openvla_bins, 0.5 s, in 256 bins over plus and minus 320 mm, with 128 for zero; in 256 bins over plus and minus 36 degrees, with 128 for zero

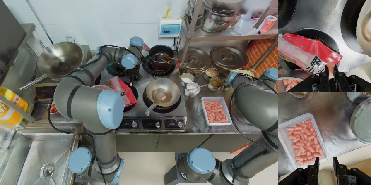R 690 78 1069, 2 56 83, 94 28 -21, 35. L -46 -70 1084, -9 66 74, 86 43 -28, 13. Camera 1183, -2 -55 -84

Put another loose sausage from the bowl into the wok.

128 128 128 128 128 128 101 145 129 127 129 136 136 37
